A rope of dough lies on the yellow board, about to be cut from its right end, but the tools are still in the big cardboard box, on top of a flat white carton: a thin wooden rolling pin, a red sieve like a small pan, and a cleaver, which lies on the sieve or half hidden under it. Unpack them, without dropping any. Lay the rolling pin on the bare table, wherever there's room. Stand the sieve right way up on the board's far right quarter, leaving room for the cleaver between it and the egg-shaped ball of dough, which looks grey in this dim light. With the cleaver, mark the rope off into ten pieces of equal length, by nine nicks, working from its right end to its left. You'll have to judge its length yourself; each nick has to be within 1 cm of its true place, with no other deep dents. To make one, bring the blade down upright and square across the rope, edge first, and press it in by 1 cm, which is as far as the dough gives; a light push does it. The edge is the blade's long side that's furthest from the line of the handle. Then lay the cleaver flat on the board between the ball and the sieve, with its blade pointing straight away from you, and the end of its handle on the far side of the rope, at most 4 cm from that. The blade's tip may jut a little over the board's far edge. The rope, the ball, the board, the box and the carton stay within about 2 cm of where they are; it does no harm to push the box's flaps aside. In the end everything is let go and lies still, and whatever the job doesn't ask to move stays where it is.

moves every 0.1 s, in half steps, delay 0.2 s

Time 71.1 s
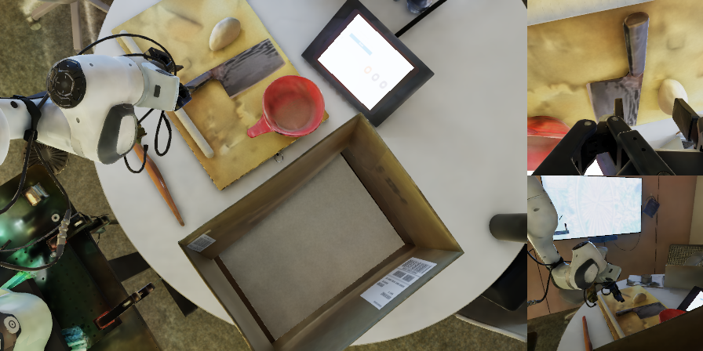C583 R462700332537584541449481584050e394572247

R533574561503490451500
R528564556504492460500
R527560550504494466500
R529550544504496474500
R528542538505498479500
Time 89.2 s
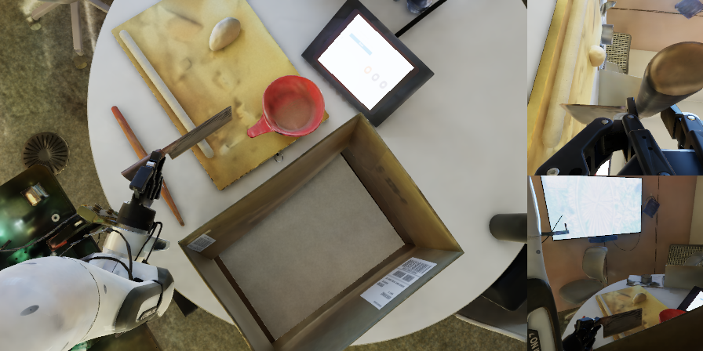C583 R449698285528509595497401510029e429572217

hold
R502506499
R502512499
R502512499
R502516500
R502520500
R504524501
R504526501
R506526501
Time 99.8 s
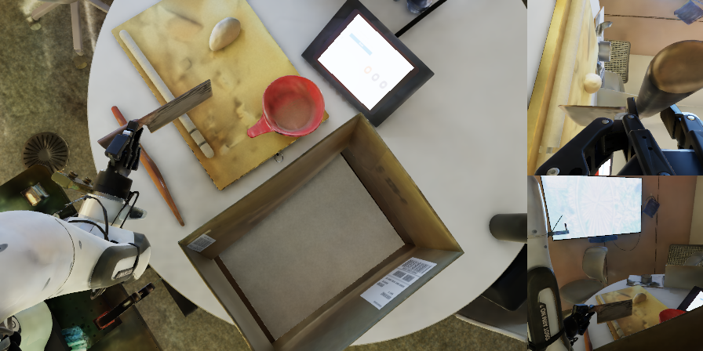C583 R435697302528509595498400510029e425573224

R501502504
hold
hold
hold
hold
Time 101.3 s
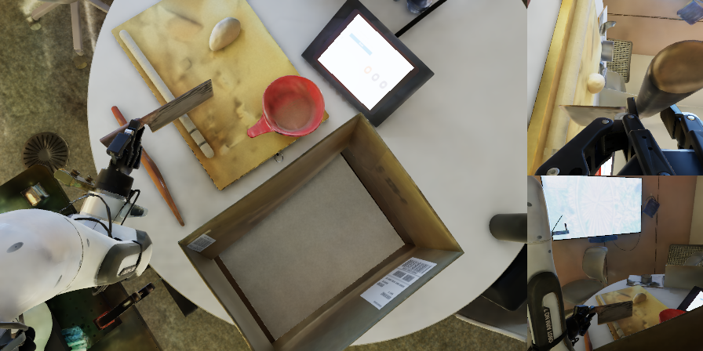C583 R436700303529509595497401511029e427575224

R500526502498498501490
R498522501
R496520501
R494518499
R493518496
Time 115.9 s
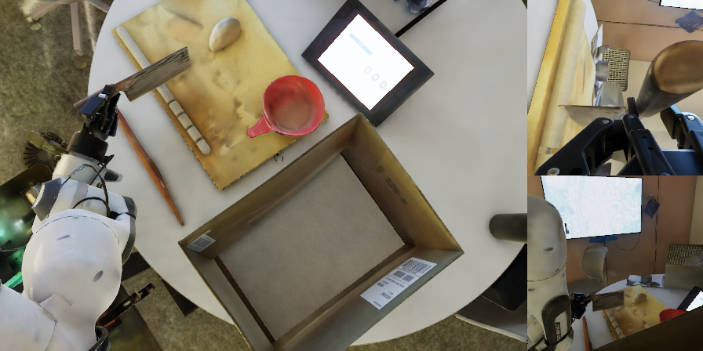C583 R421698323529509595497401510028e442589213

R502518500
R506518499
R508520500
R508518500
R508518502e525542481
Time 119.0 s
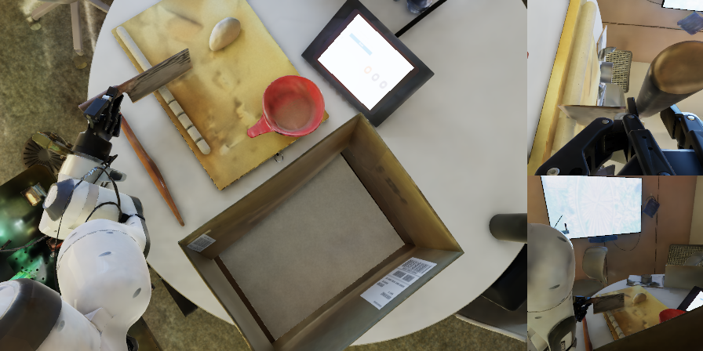C583 R421702324528509595497401511028e448599207

R501446486
R497444495503500495490
R486450507504500493490
R479458518502500492490
R471466528501498494490e490484526
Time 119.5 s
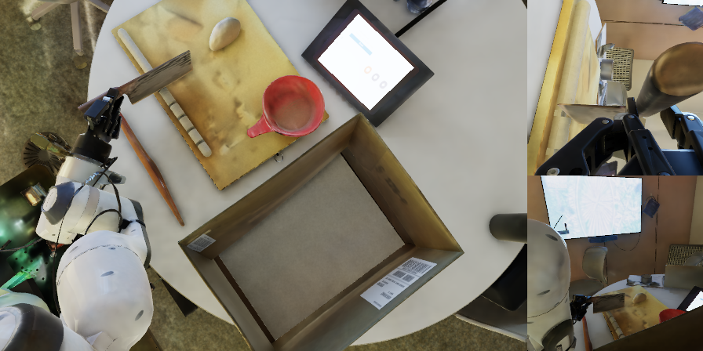C583 R422699322529510595500401510028e449598203

R467474535501498494490e493494529
R466480537501500494490
R473486537
R478488534
R483486529503502495490e500514516
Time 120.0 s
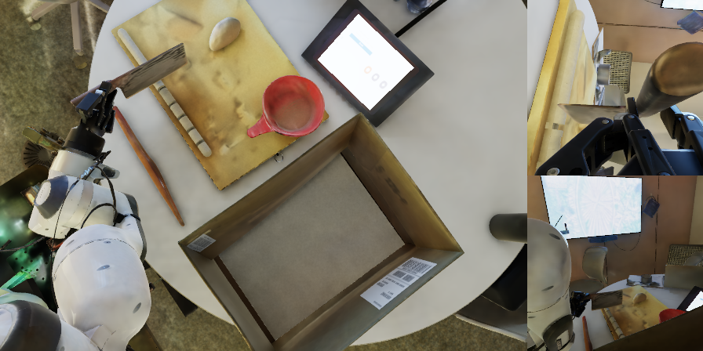C583 R418698326528510595499401511028e449599204

R486484525503502495490e501514513
R488484524503502495490
R488486524
R486486523
R487486520e500508510
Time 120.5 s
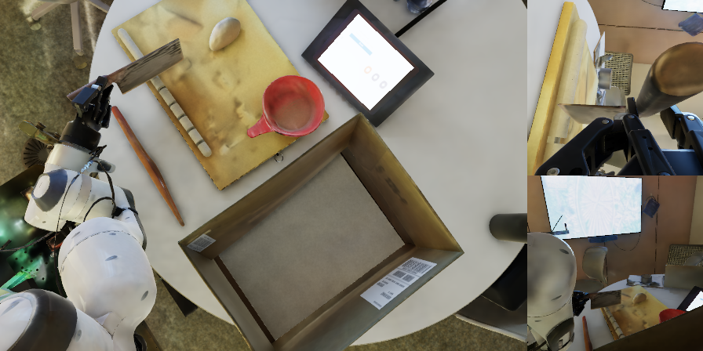C583 R416699329529510595499401511028e450604206

R488484518e498502510
R488484514
R489482512
R489480510
R489478510
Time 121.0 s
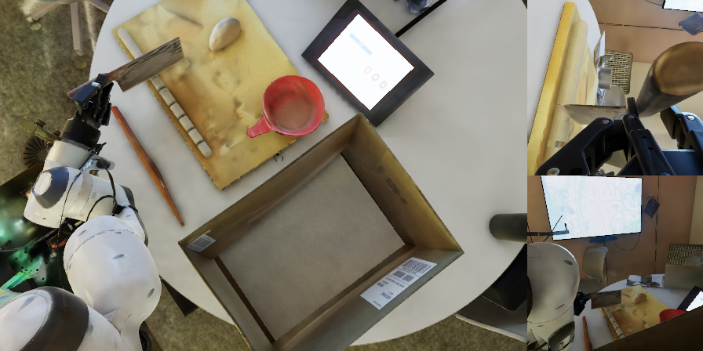C583 R416700330530510595498401511028e451607206

R490480508
R492482506
R495488503
R500496498
R503498495
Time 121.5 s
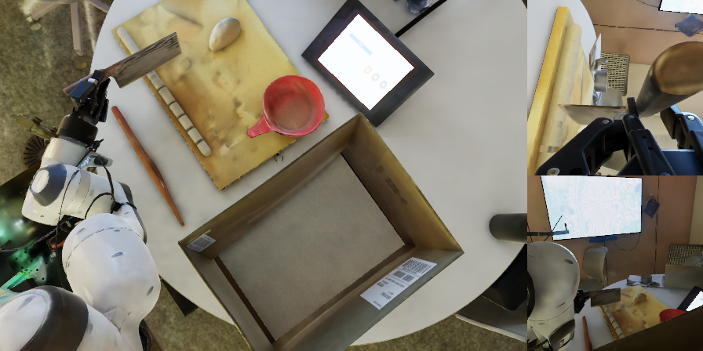C583 R414697332529509595498400510028e450607206

R506498493
R506498493
R504498493
R503500495
R501502496
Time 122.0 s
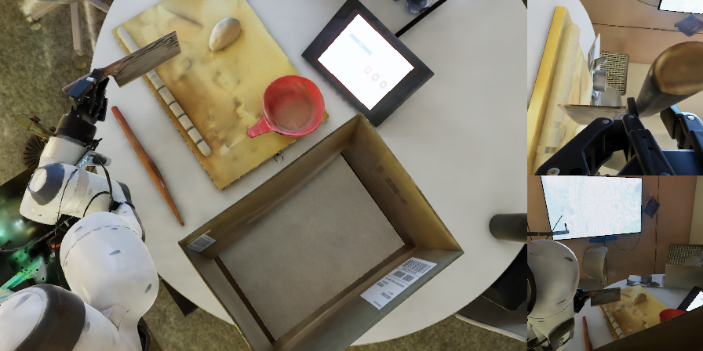C583 R414697332529508595497401510028e450606207

hold
hold
hold
hold
hold
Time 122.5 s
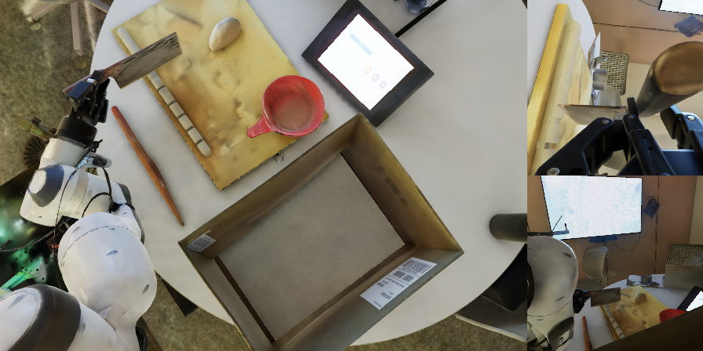C583 R414697331529509595496401510028e450605207

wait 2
R503494497
R506488493
R506488493
R504490493e504498482
R504490493e504502482
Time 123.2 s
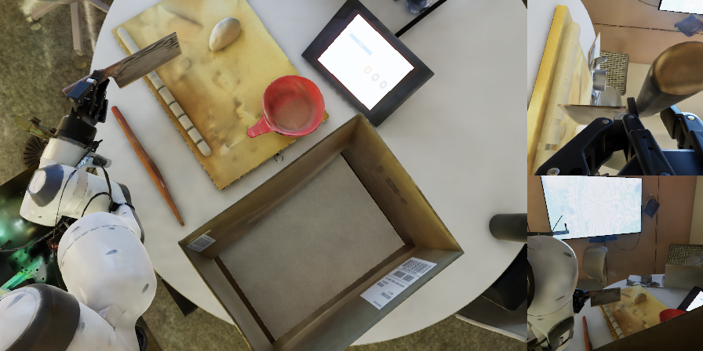C583 R414697331529508595497401510028e450605207

R501492494
R501492494
R501492496
R500492498
R500494500
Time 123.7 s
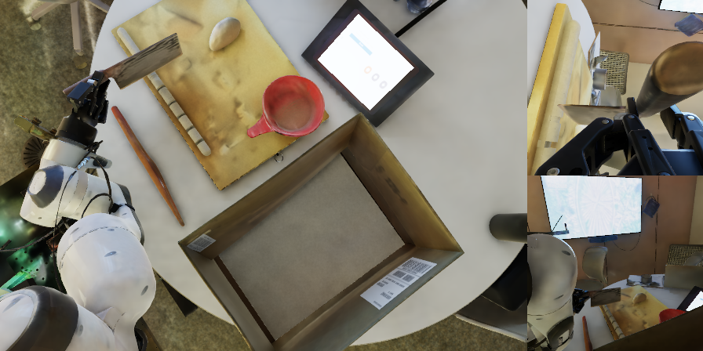C583 R415697331530509595497401510028e450604206

R498496501
hold
R496502501
R498502501
hold
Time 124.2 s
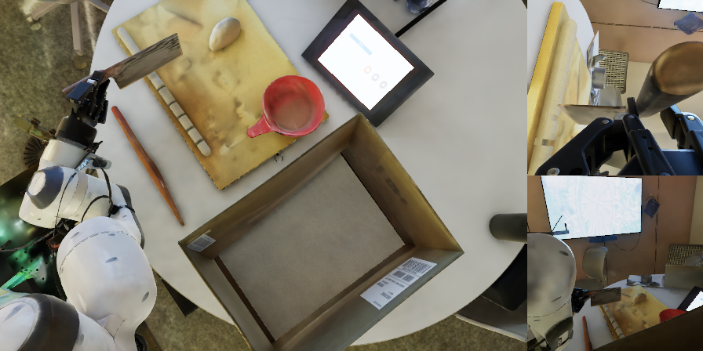C583 R415695330529509595497401510028e450604205

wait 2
R500506502
R500512500
R500520500
R500526500
R502532500e511542498
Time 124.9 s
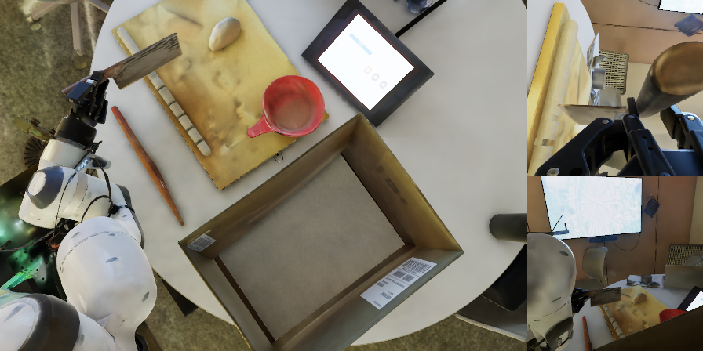C583 R415696330529509595497401510028e450605205

R503534503e511546498
R503536505
R503538505
R503536505
R503534505498500500490
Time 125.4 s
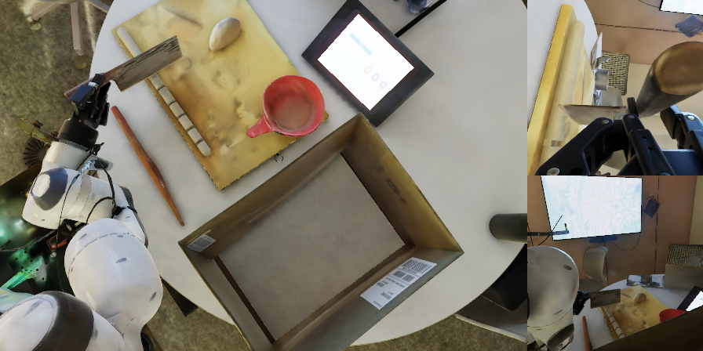C583 R415700330529509595497401510028e451608204

R502530507
R502532507495500503490e503526503
R501530506e503522503
R499526504
R499522504
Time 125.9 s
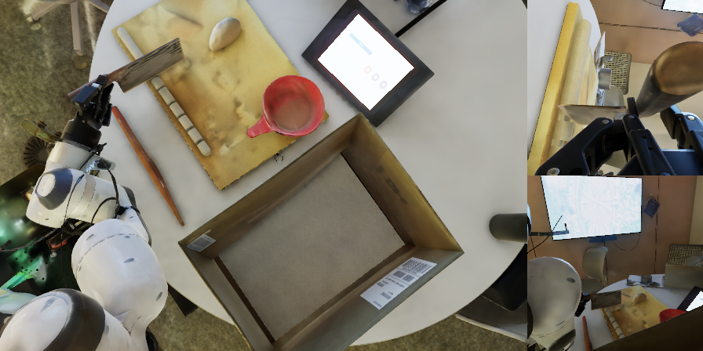C583 R415702331529509595497401511028e452611204

R500522502
R499514498500500502490
R499508496502500500490
R500498492
R502490490
R502480490
R502470490
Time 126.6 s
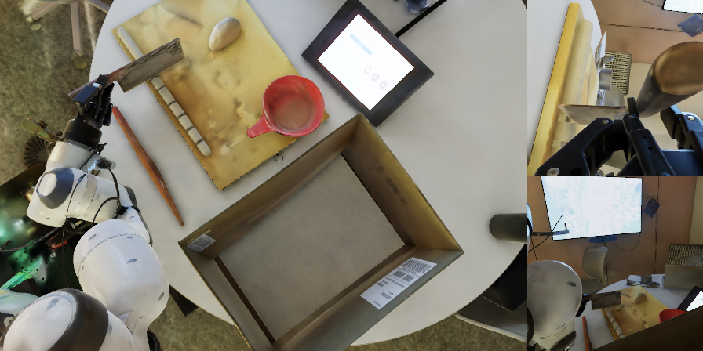C583 R415702331529509595496401511028e452612203

R500460492
R498454493
R497456495
R495458497e495464485
R488470505e494472499
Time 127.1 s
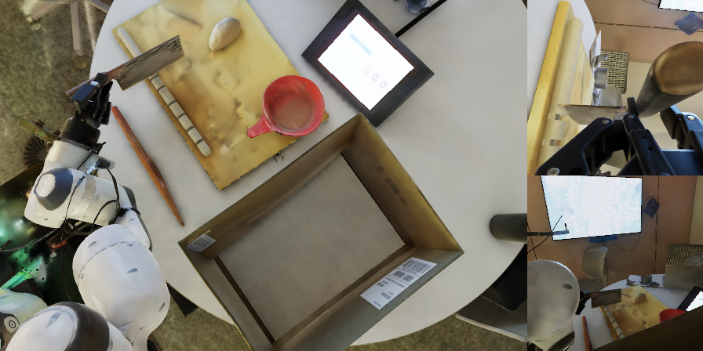C583 R416697331529508595497400509028e452611201

R484478515
R478490523
R475498529
R472502530
R481504526
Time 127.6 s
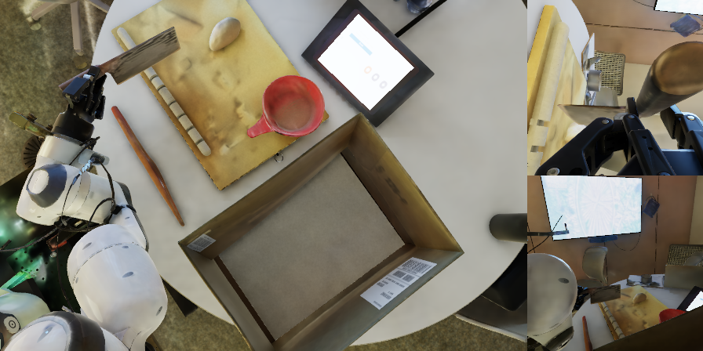C583 R413693333528508596497400509028e452610200

R488506526
R494508523
R494510523
R494510523
R495508519
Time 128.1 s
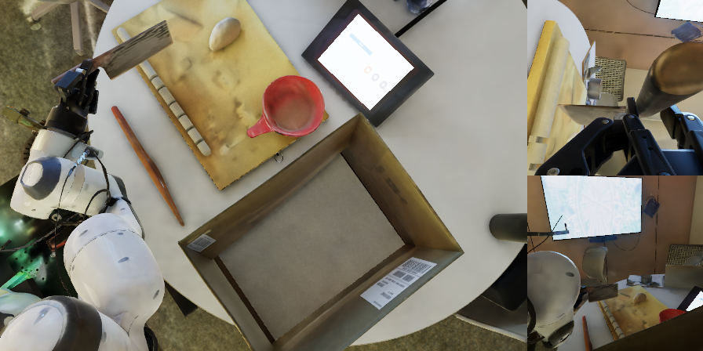C583 R409693336527508596496401510028e452611204

R499512514
R502516511
R504514507
R505514505
R503512505
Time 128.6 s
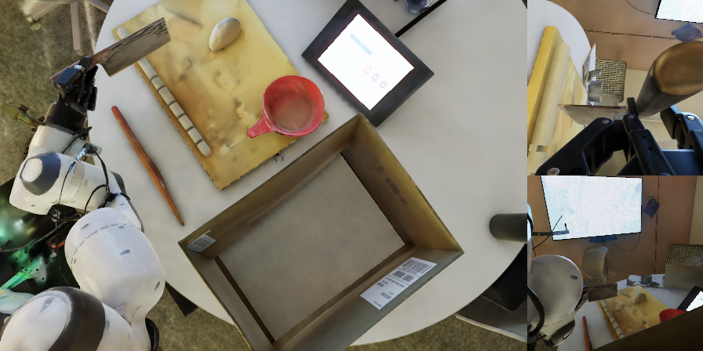C583 R408694338527508596497401510028e452613206

R503510503
R503508503
R503508503
R501508504
R499506504
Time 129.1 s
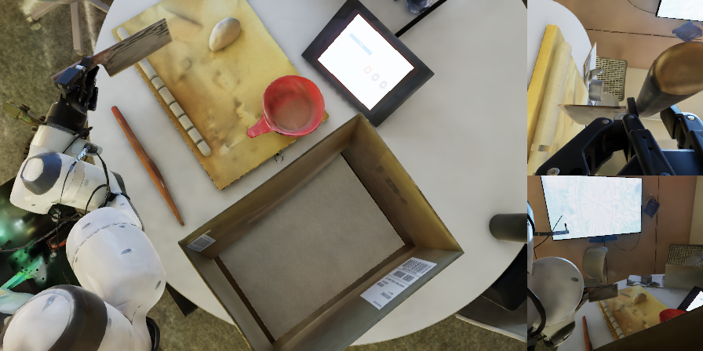C583 R409695338528508596497401510028e452614207

hold
hold
R504498499
R505498497
R503498497
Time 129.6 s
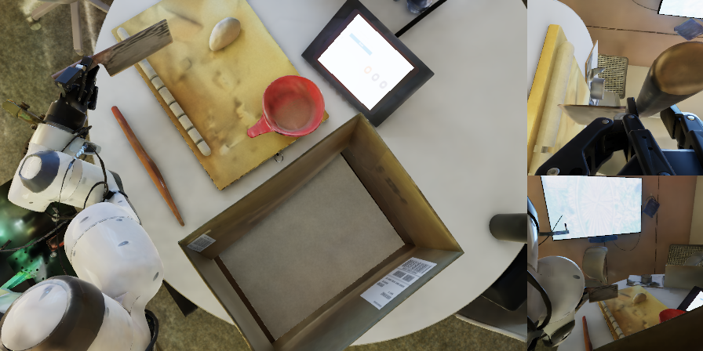C583 R408696339529509595497401510028e451614209

R501498496
R501498496
R501498496
R501498496
R501498496
R501498496
R499498498
R499498498
R497498497
R496498499
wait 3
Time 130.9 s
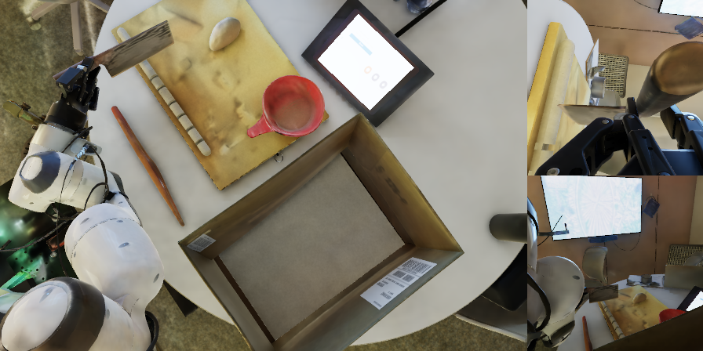C583 R409696339530509595497401510028e451614208

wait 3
R498504501
R497510503
R497518503
R497524503
R497530505
R496530507
R495530511
R495530513
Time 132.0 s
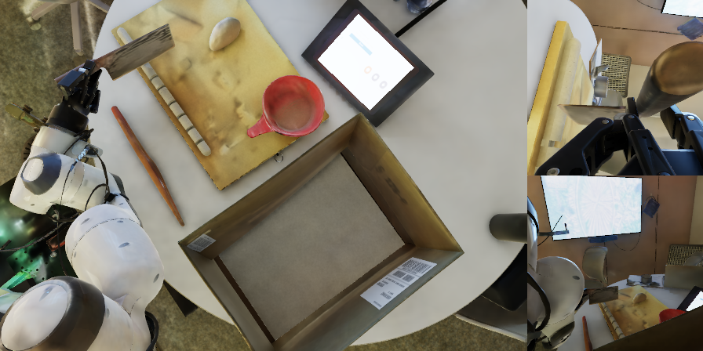C583 R409699337530510595496401512028e451614209

R497530514
R497532514503500505490
R497532514502500507490
R497532514501500506490
R497528514501500506490
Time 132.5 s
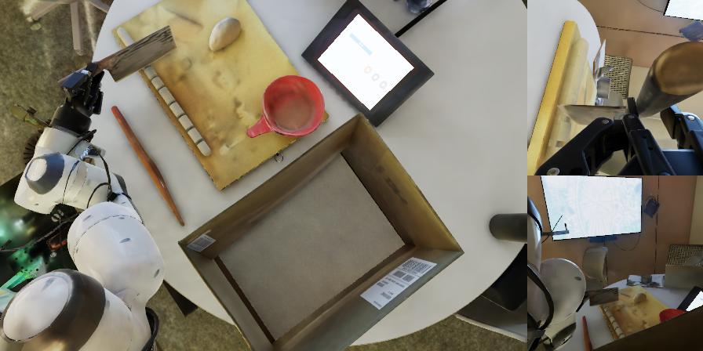C583 R409701338529510595495401513028e451615210

R495526511501500506490
R493524511501500506490
R493524511501500506490
R494516507503500505490
R493510502507500504490
R494498501507500504490
R496488499505500503490
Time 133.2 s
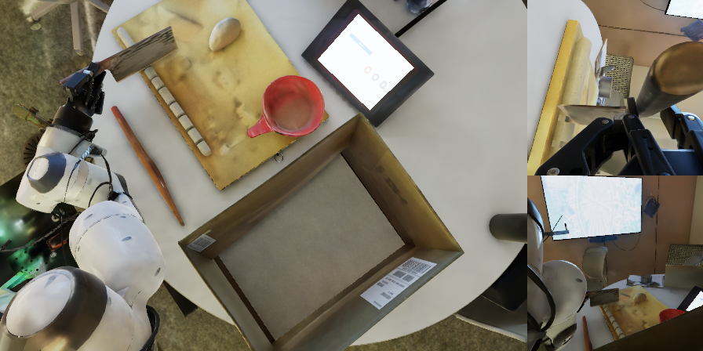C583 R410702338529510595495401513028e451616210

R496478499505500503490
R496468499505500503490
R496458499505500503490
R496452499
R496450499
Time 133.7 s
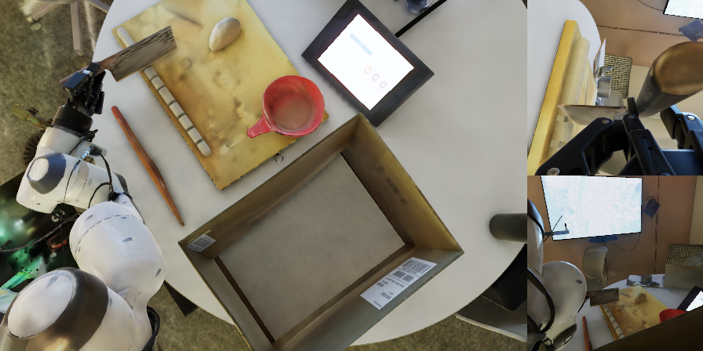C583 R410701338530509595495401511028e451615210

R494454501
R489464510
R483474519
R477484527
R474492533
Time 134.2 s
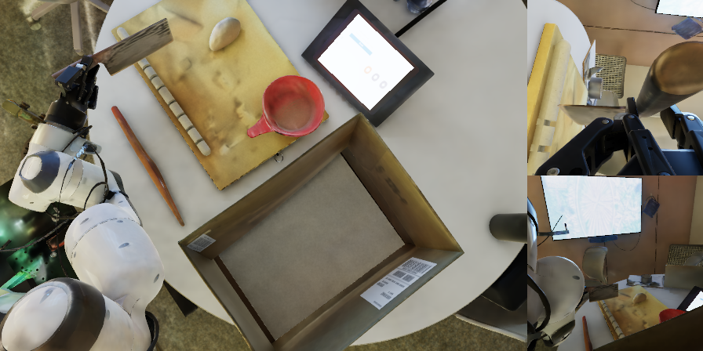C583 R408694340529508595497400509028e451614209

R473498535
R484498531
R489502528
R494502525
R496506526
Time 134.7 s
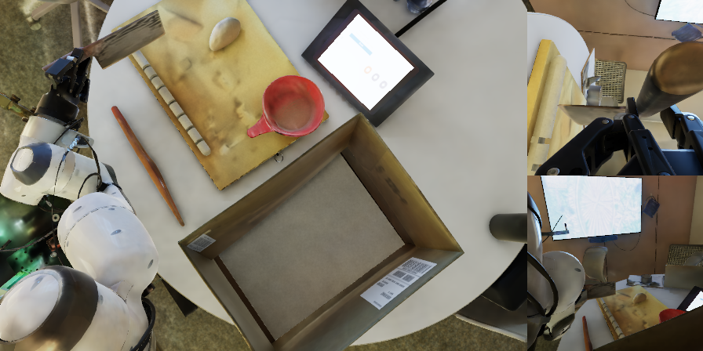C583 R404694343527508596497400509028e450614213

R496506526
R497506522
R498510518
R501514513
R503512511
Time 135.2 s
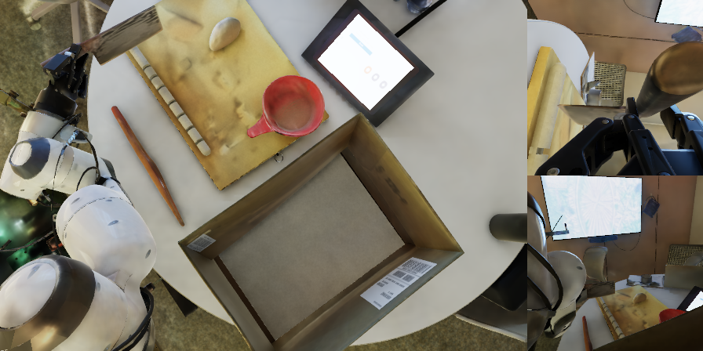C583 R402694346527508596497400509028e450615215

R504512507
R504510507
R504508507
R504506507
R504506507
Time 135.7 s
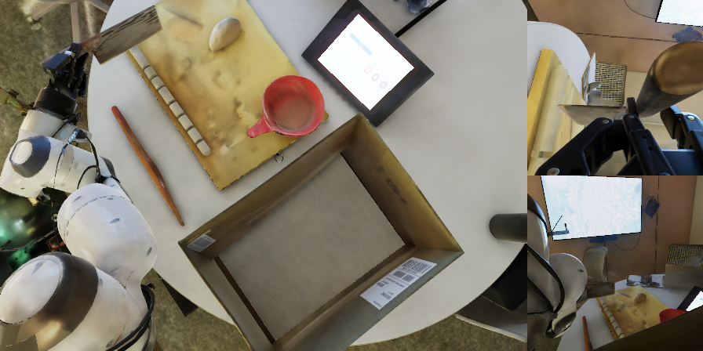C583 R402695347527508596497400510028e449616216

R503506505
R501506502
R501504502
hold
hold
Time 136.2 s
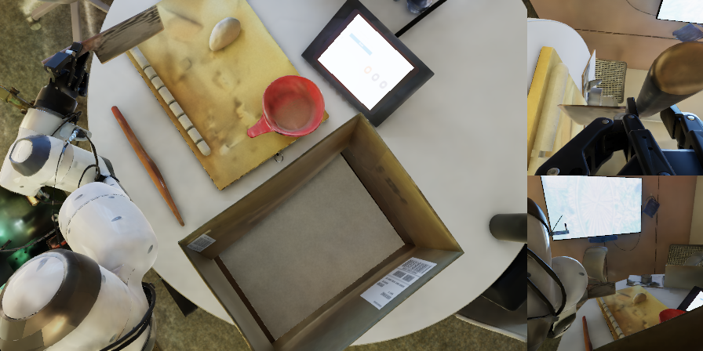C583 R402696347529508595496401510028e449617217

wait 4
R498498500
R495500503
R495504503
R495510503
R498516501
R500522502
R500526502
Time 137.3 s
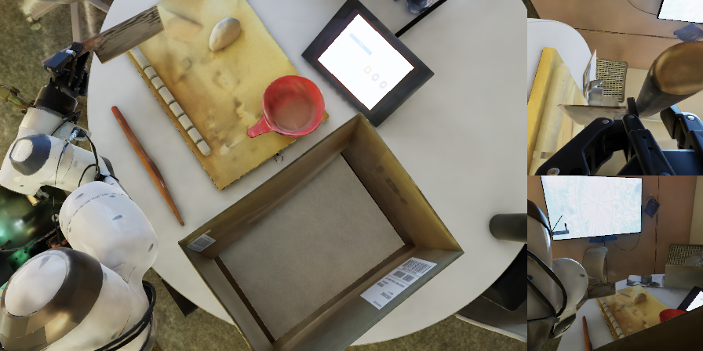C583 R402696348529508595496401510028e449618217

R500526502
R497526503
R497526503
R497524503
R497526503501498504490
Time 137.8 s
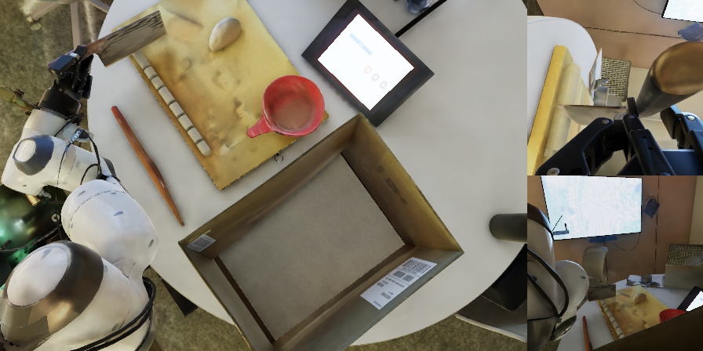C583 R403701348530510595495401512028e449620219

R497524503
R497522503499496506490
R496522501499496506490
R496522501499496506490
R494522501499496506490
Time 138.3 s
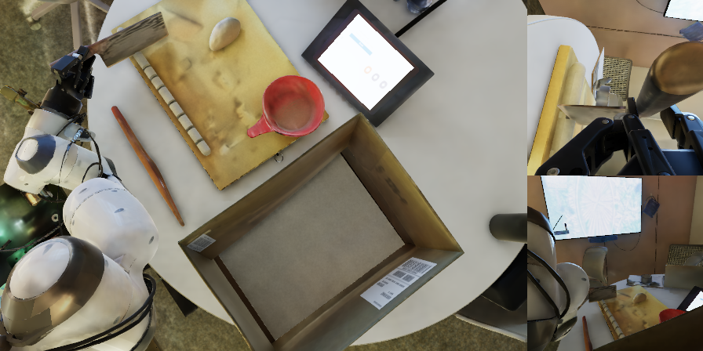C583 R403702348531510595495401512028e449621220

R494522501499496506490
R495514497501496504490
R494506492503496503490
R494498490503496503490
R497488489503496503490
R497478489503496503490
R497468487503496503490
R497458487503496503490
R498448489503496503490
R496446493
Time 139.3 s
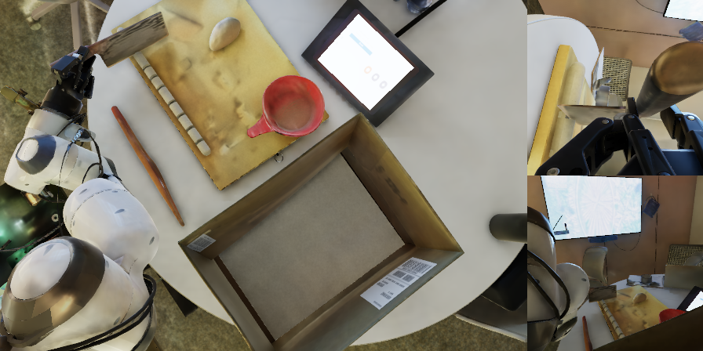C583 R403701348531509595496401511028e449620219

R495446495
R486456505
R480464514
R474476524
R468484529
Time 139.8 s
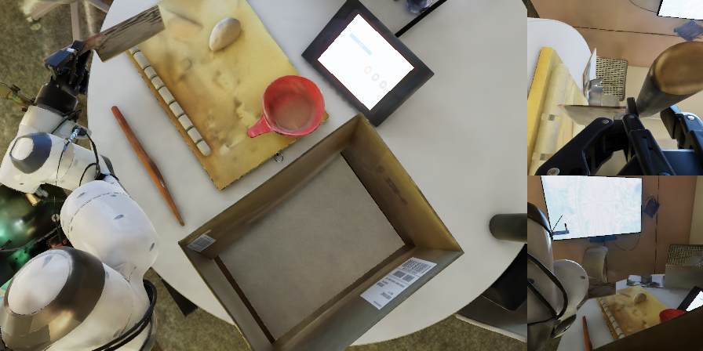C583 R402695349530508595498400509028e449619218

R470488532
R479490528
R486492525
R493494521
R493496521
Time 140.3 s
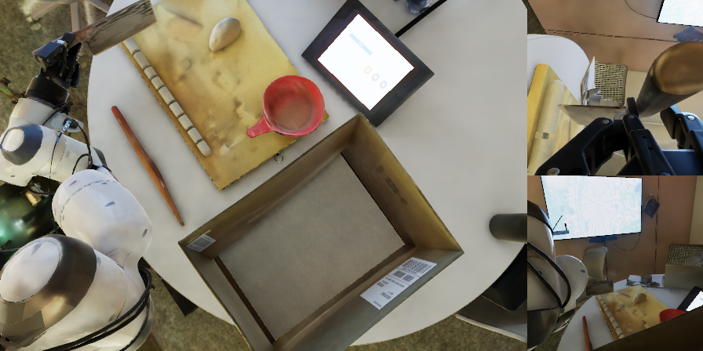C583 R397695353528509595497401510028e448619222

R493498521
R491498519
R495502513
R498506510
R501504506
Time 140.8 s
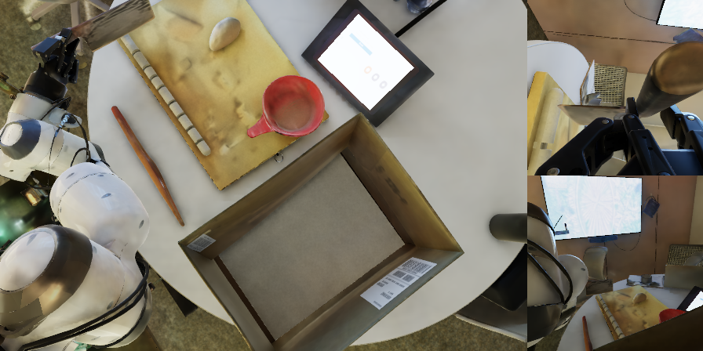C583 R396695356528509596497401510028e446620224

R501502504
hold
hold
hold
hold
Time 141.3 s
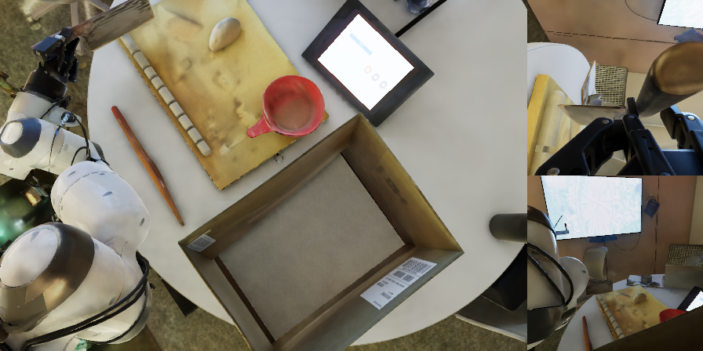C583 R396696356528509595497401510028e446621225

hold
hold
R500504502
R499510504
R499516504
R500522502
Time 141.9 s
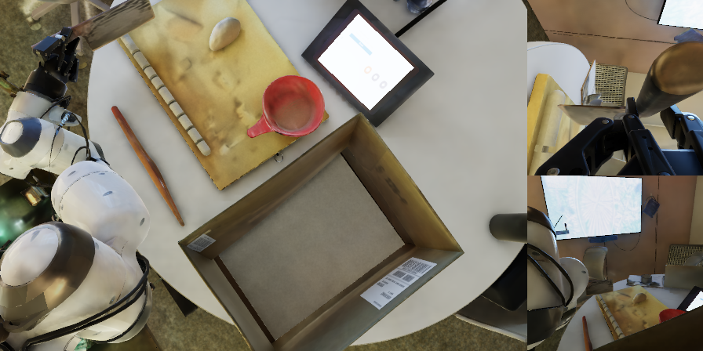C583 R396696357529509595496401510028e446622225

R500526500
R500526498
R500526498
R498524500
R498524500
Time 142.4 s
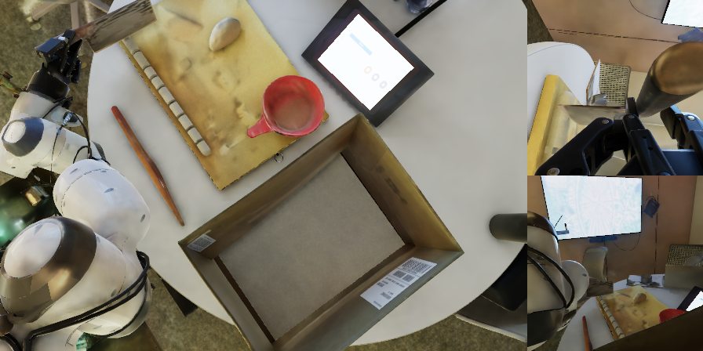C583 R396700357530510595496401511028e445623227

R500524500501498502490
R500524500e496502509
R500524500499498504490e496500509
R499522498
R499522498499496506490
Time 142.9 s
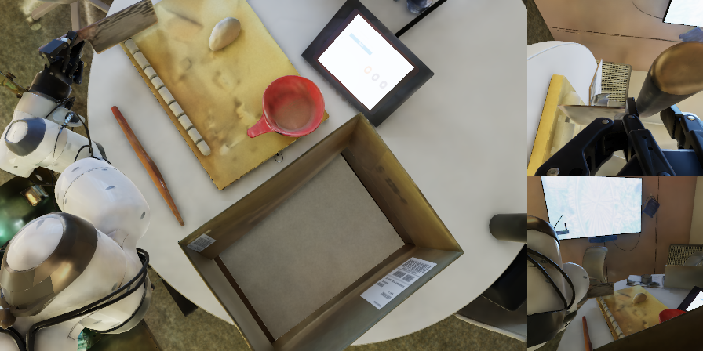C583 R396702358530510595495401511028e445625228

R499522496499496506490
R499522496499496506490
R498514491501496504490
R499506487503496503490
R499498485
R502488484
R502478484
R502468482
R502458482
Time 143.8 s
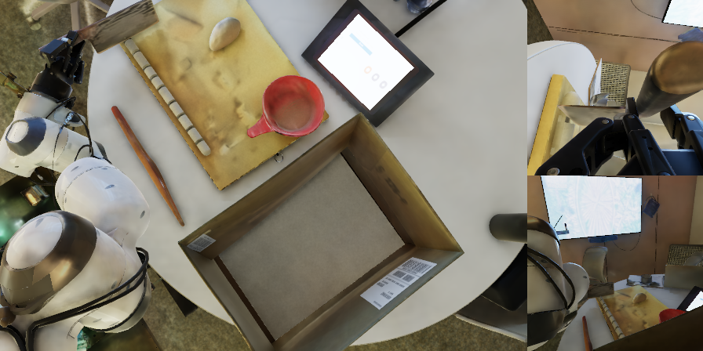C583 R396702358530509595495401511028e445625228

R502448484
R501444488
R498444491
R498456491
R498468491e506472485
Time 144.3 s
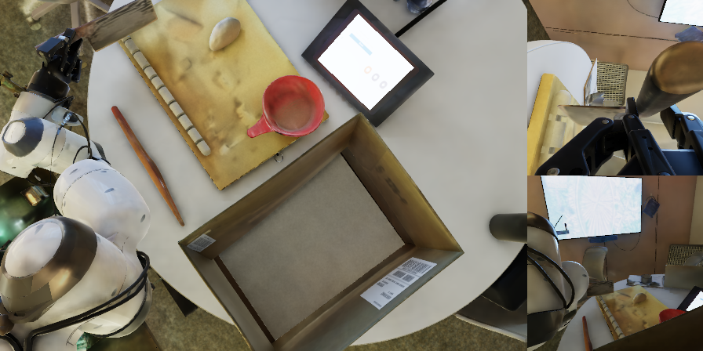C583 R396697357530508595496401510028e446623226

R498478489e506478485
R501482488
R501482488
R502482490
R502484490
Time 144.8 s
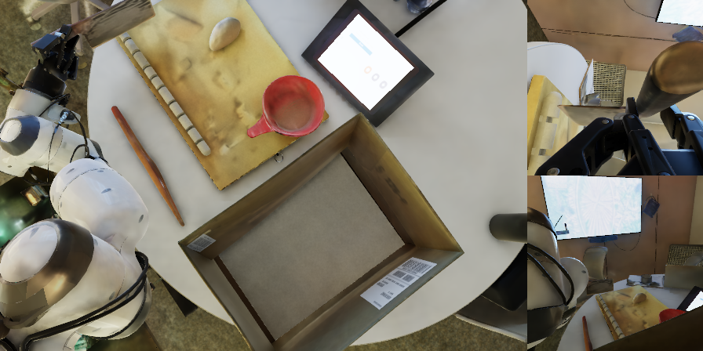C583 R396695357530508595497400509028e446621226

R501488494
R501492496
hold
hold
hold
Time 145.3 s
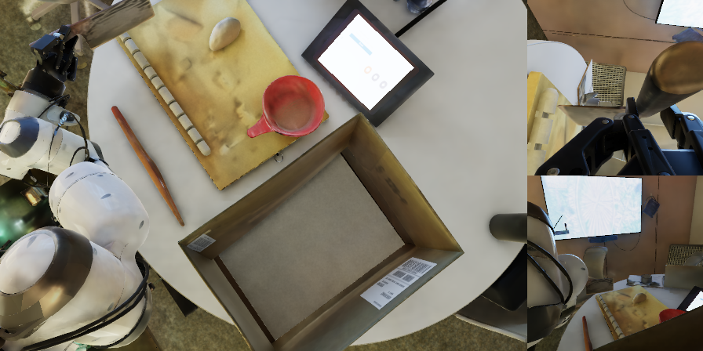C583 R396693356529509595496401510028e447619224

R499502504
R499504504
R499504504
R499504504
R499504504
R499504504
R499504504
R499504504
R501504502
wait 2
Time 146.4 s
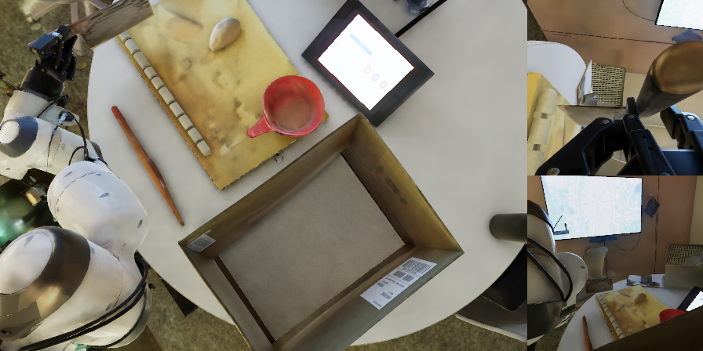C583 R396693356528508596496401510028e446619224

hold
hold
hold
hold
hold
hold
